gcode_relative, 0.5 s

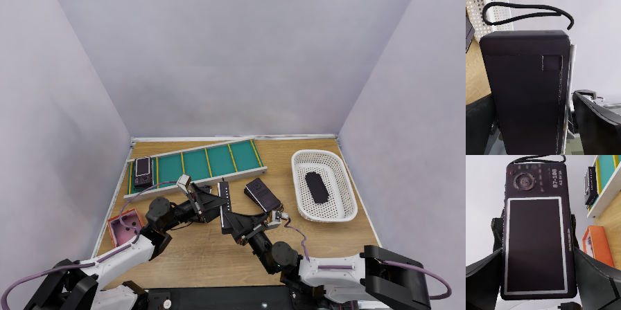R 204 -9 229, 86 50 10, 9 4 -100, 76. L 247 14 240, 45 -89 1, -12 -5 99, 86. Camera -66 -8 887, 62 -3 -78, -5 -100 -1

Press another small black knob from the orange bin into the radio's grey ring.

T1 G91 G1 X-5.6 Y1.9 Z-8.2 A-5.4 B-0.6 C0.8 S61.1
T2 G91 G1 X0.8 Y120.8 Z-12.0 A10.5 B0.7 C12.2 S86.2
